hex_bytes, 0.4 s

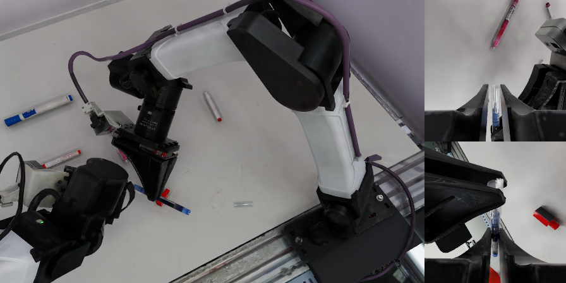R -108 640 276, -33 61 -72, 28 79 55, 9. L -172 638 292, -18 64 75, 32 -68 66, 14. Camera 718, 0 86 50, 100 0 0

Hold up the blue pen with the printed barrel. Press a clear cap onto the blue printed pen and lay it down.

8FA7F17EE7D9886728FFF6E37D578580D6DE83EFFF
